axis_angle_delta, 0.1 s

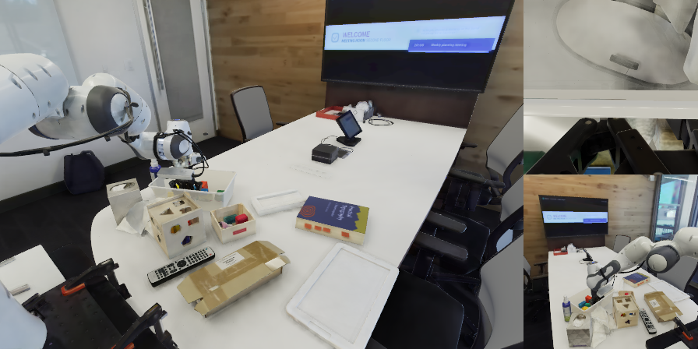R 630 367 34, -7 -5 -100, -48 88 -1, 43. Camera 79 -489 643, 69 57 -45, 63 -78 -2

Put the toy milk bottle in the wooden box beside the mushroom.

position: 0.6 0.1 -0.9; rotation: 0.73 -0.59 -0.35 1.5; gripper: 4.4
